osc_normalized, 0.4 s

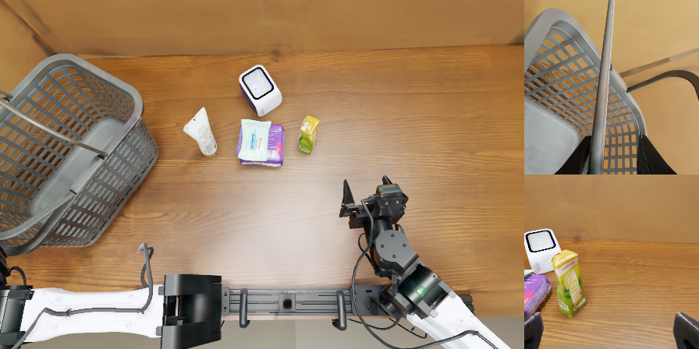R 247 -169 197, 98 9 -17, 9 -100 0, 85. L 132 554 360, 79 56 -24, 43 -22 88, 26. Camera 28 35 899, 33 3 -94, -1 -100 -4

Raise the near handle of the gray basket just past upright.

[0.000, 0.000, 0.000, 0.000, 0.000, 0.000, -0.69, 0.154, -0.093, 0.212, 0.159, 0.117, -0.049, 0.49]
